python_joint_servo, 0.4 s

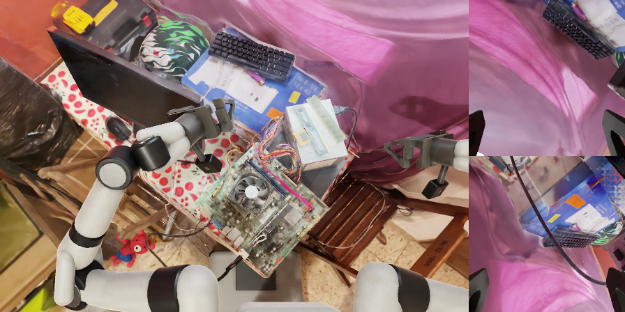R joints 1 80 43 -117 -51 -84 -14, 412 -302 443, 44 44 -78, -29 89 34, 89. L joints -18 64 25 -140 -20 -39 -65, 455 148 547, 71 -42 -57, 6 83 -55, 89. Camera 138 97 1198, 30 1 -95, 1 -100 -1
right.servo_j([0.018, 1.399, 0.758, -2.051, -0.899, -1.465, -0.246])
right.gripper.move(0.089)
left.servo_j([-0.307, 1.111, 0.435, -2.445, -0.342, -0.678, -1.133])
left.gripper.move(0.089)

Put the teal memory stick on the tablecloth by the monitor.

right.servo_j([-0.460, 1.430, 0.062, -1.985, -1.287, -1.479, 0.017])
left.servo_j([-0.927, 0.962, -0.155, -2.331, -0.157, -0.256, -1.508])
